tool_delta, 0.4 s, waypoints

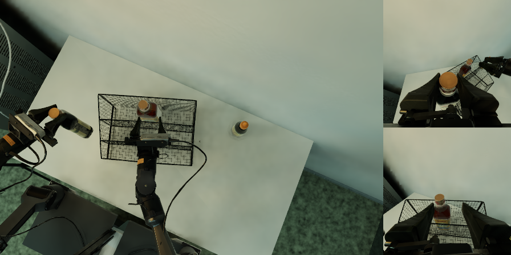R -135 923 155, -1 34 94, 100 3 0, 61. L -389 829 164, 59 45 68, 77 -4 -64, 32. Camera 1250, 0 99 14, 100 0 0

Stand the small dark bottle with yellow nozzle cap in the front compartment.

R474574471484486504501 L545551480502512501468
